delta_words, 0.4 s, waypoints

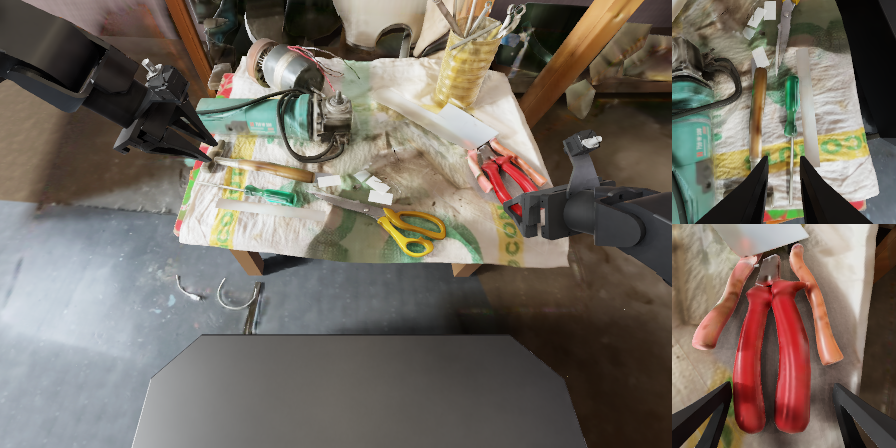R 321 413 278, -14 74 66, 97 -2 23, 79. L -188 314 305, 60 80 4, -21 20 -96, 24. Base. Camera 431, -1 87 50, 100 1 0

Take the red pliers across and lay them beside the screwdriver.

R left 5 down 4 near 3 tipleft 1 open 1 L tipaway 0 open 1 B500500500
